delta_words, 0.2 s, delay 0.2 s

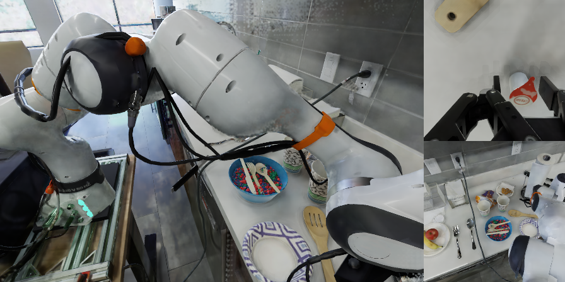R 322 480 90, 18 97 -16, 78 -4 63, 50. Camera 506, -2 56 83, 100 3 0

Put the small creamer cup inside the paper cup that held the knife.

R right 4 down 3 near 2 cw 1 tipright 1 open 1
